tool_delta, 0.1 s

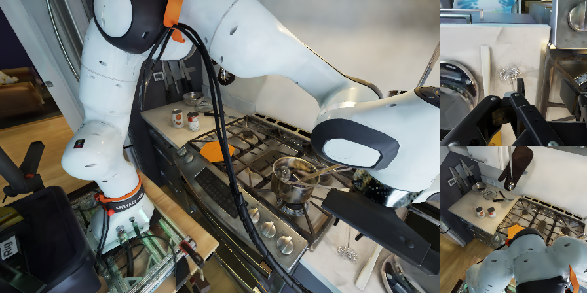R 311 425 236, 10 99 9, -65 0 76, 45. Camera 630, -1 59 81, 100 1 0

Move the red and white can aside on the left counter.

R511616472500500501506
